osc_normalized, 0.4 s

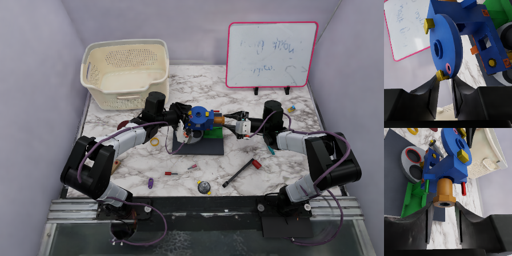R 319 -94 133, 22 96 -19, 69 -1 72, 36. L 355 54 161, 36 -84 -41, -34 29 -89, 21. Camera -168 55 940, 49 -1 -87, -1 -100 1

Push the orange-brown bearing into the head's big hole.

[0.000, 0.000, 0.000, 0.000, 0.000, 0.000, 1.00, -0.041, 0.044, 0.030, -0.002, 0.014, -0.014, 0.58]
